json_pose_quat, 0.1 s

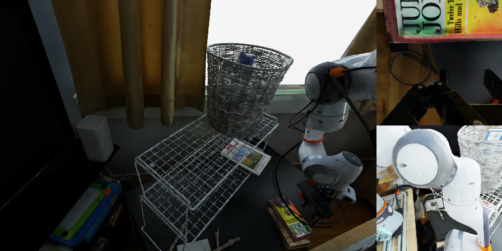R 279 -271 34, 1 2 -100, 100 -7 0, 54. Camera 26 450 871, 73 -30 -61, -34 -94 5
{"arm": {"position": [0.279, -0.271, 0.034], "rotation": [0.006, -0.731, -0.683, -0.010], "gripper": 0.054}}

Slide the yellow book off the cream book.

{"arm": {"position": [0.277, -0.274, 0.029], "rotation": [0.003, -0.725, -0.688, 0.000], "gripper": 0.055}}
